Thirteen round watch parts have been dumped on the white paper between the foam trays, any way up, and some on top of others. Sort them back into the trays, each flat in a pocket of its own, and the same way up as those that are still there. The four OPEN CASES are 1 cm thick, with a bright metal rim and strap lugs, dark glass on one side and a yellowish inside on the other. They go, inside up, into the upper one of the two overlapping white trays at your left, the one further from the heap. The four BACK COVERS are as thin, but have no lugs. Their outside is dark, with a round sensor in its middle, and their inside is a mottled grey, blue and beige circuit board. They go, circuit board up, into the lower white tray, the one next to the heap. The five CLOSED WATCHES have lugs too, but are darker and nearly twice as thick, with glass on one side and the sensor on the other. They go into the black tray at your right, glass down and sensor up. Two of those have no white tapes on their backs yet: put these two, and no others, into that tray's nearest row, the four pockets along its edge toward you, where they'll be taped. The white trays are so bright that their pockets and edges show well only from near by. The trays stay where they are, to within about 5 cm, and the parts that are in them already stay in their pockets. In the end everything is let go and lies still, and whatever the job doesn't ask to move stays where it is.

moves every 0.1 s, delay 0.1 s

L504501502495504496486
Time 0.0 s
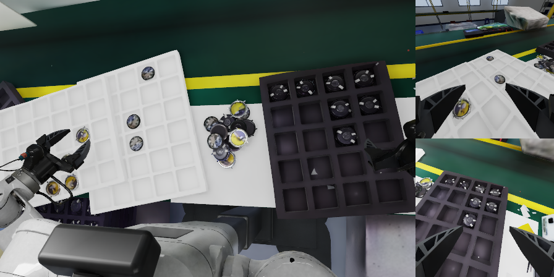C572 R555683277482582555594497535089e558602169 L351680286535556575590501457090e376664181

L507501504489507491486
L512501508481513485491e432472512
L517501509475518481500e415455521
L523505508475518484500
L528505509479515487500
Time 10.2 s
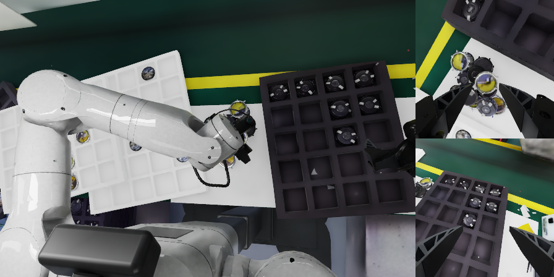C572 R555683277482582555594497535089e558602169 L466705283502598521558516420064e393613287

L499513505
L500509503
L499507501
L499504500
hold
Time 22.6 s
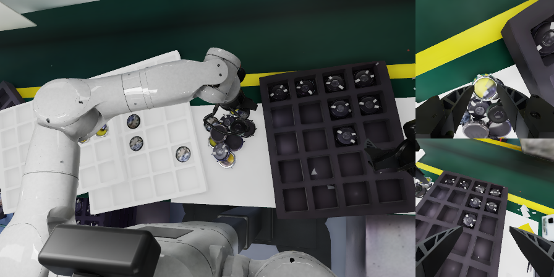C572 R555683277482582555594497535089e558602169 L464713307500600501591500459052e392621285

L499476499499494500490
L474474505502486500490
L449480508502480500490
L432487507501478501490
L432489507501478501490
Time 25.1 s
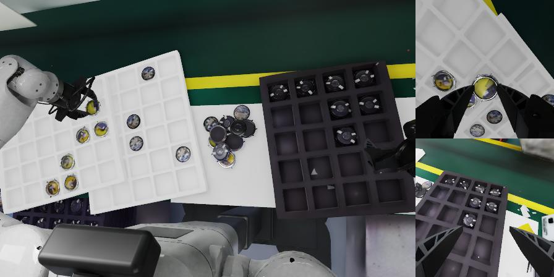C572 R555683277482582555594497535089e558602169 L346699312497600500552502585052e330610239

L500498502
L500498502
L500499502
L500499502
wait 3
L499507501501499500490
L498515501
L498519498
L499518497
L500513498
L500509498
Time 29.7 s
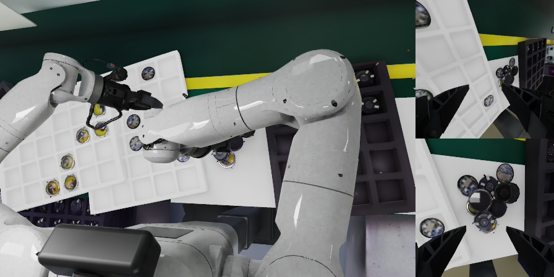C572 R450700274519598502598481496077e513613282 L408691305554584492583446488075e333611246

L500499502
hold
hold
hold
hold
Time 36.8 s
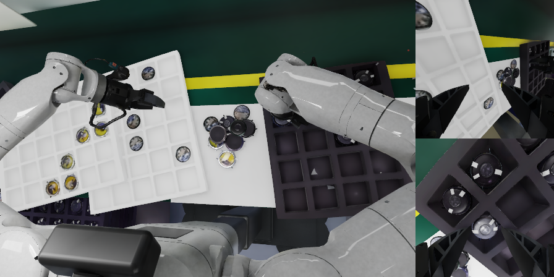C572 R497708297499600500579501438059e559617252 L411692306551586494585449490075e336609250

R505469505507473522517 L563512497501499516500
R519473507508471524511 L573511494501501517500
R525476510508470524500 L571511494500500518500
R528482510506475520500 L571512494500500518500e573515555
R525485509505480517500 L570512496501500517500e582524545
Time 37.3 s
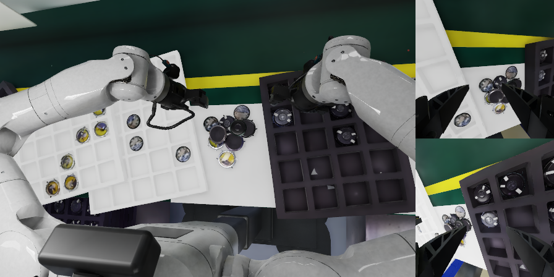C572 R502695299459591501590541486075e568611237 L440698306523597498597477495075e357608274

R516490507503486512500 L566512492500500513500
R514494504501490507500e495467514 L556511493500500512500
R510498501500495502500e495477510 L538507496500500509500e552516509
R507500500 L525505496499501505500e533516503
L512504497
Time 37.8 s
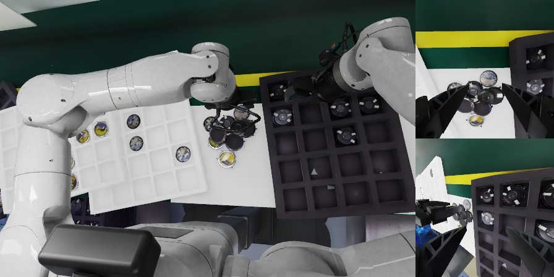C572 R508691301446584496584555505075e567603238 L465702304501600500600499496075e390616286

L504501498
hold
hold
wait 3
L500503499500506500485
L500506499500512500485
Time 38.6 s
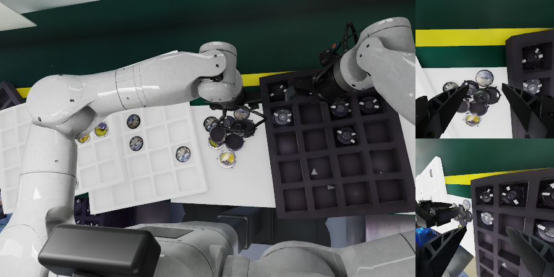C572 R508691301446584496584554505075e567603238 L467703304500600499600500494073e393618286

L499509499501518500491
L499510500501522501500
L499509499500521501500
L500508500500519500500
L499507501500516500500
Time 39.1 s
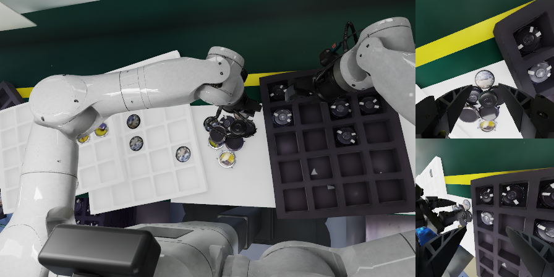C572 R508691301446584496584554505075e567603238 L467707303500600500592500461062e394618286

L499507500500514500500
L500512500500507500500
L500517499
L500517499
L500514499
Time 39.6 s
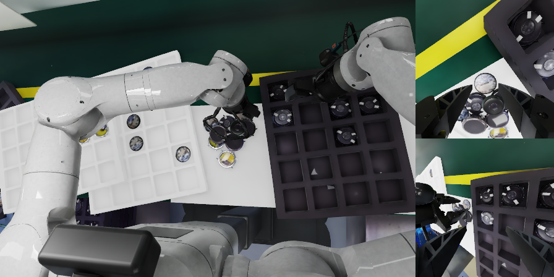C572 R508691301446584496584554505075e567603238 L467712304500600500585500447062e395620286

L500509499
L500506499
L500503499
L500502499
L500501500500500500474
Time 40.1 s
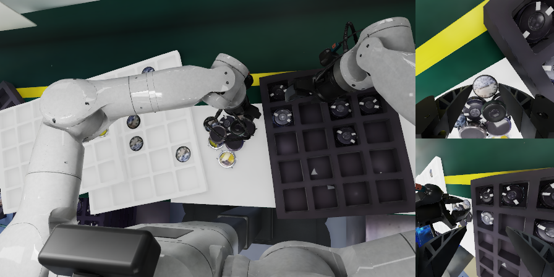C572 R508691301446584496584554505075e567603238 L467715303500600500585500447062e395622285

L500501500500500500474
L500501500501500500485
L500501500501500500487
L500501499500501500487
L499501499500500500487
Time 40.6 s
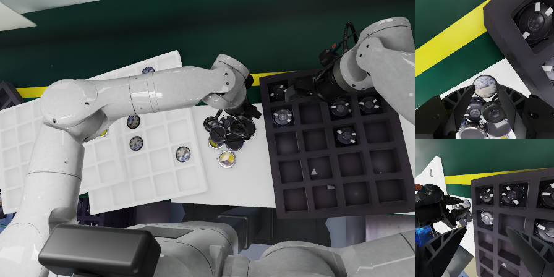C572 R508691301446584496584554505075e567603238 L467715304500600501585501447050e395622285

hold
hold
hold
hold
L499491499
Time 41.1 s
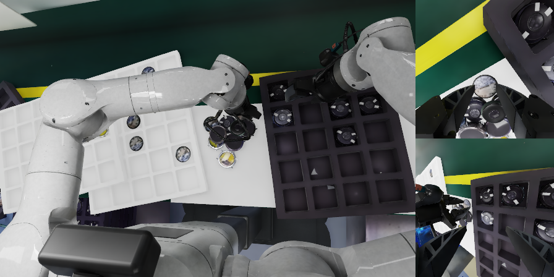C572 R508691301446584496584554505075e567603238 L467715304500600501585500447050e395622286

L500481500
L494468502
L488460501501501499490
L466473496
L449488492
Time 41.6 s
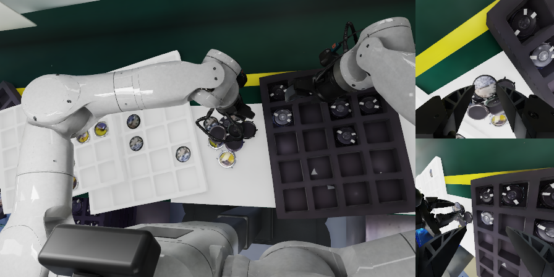C572 R508691301446584496584554505075e567603238 L462705301499600499584500446050e388616286

L439497488
L440497487500500500490
L441497487
L441497488
L450497490
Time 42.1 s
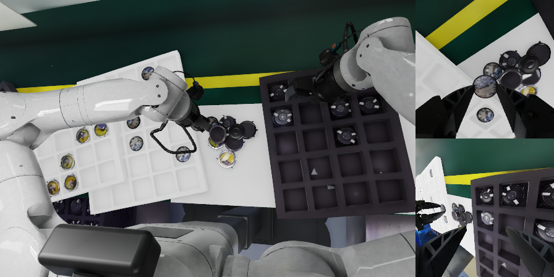C572 R508691301446584496584554505075e567603238 L433704294499600499584500445050e362613277

L459497492501500500490
L474497495
L483498498
L493498501e496492496
L498498502e500493500
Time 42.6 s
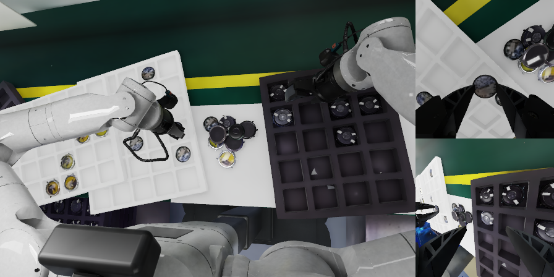C572 R508691301446584496584554505075e567603238 L418704290499600499584500445050e348611267

L501496505
L502497504
L501497503
L501497503
L501498503
L501499502
